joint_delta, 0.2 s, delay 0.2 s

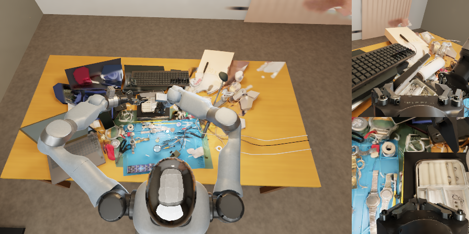R joints -149 -83 97 58 54 -22 -42, 600 135 105, 9 46 -88, 99 8 15, 5. L joints 131 41 -64 -73 -108 -7 43, 648 197 220, 46 -77 -44, -78 -59 20, 81. Camera -50 -6 1313, 45 0 -89, 3 -100 1

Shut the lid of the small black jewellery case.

R520529508542500488502513 L492498505490512496496499
